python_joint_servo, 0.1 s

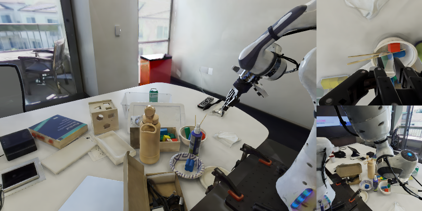R joints 87 -33 -134 -140 -5 165 -83, 412 -291 208, 31 21 -93, -57 82 0, 22. Camera 37 527 630, 65 -61 -46, -67 -74 4
arm.servo_j([1.516, -0.572, -2.333, -2.440, -0.087, 2.886, -1.446])
arm.gripper.move(0.022)

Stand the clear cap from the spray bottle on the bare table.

arm.servo_j([1.688, -0.858, -2.510, -2.163, -0.184, 2.855, -1.530])
arm.gripper.move(0.000)
